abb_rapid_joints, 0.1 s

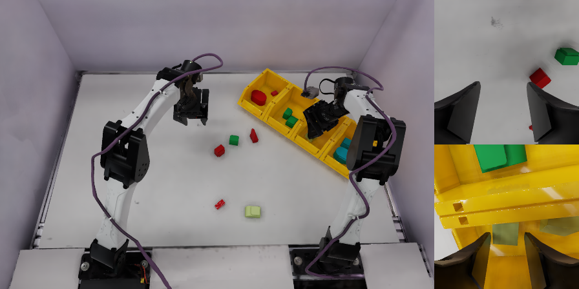R joints -11 124 95 -50 -22 -44, 434 -341 40, 25 34 -91, 61 -79 -13, 41. L joints -25 131 122 -61 3 -21, 443 81 104, 29 -19 -94, -10 -98 16, 60. Camera -149 25 952, 51 -2 -86, -2 -100 1
T_ROB_R: MoveAbsJ [-10.5,123.8,95.4,-50.2,-22.3,-43.9], vmax, fine, tool0;
T_ROB_R: g_MoveTo 41.2;
T_ROB_L: MoveAbsJ [-25.1,130.7,121.9,-60.9,3.0,-20.6], vmax, fine, tool0;
T_ROB_L: g_MoveTo 59.7;

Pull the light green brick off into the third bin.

T_ROB_R: MoveAbsJ [-10.4,121.0,97.8,-57.8,-23.6,-44.5], vmax, fine, tool0;
T_ROB_R: g_MoveTo 46.0;
T_ROB_L: MoveAbsJ [-18.2,130.3,128.2,-74.3,1.0,-13.7], vmax, fine, tool0;
T_ROB_L: g_MoveTo 60.1;
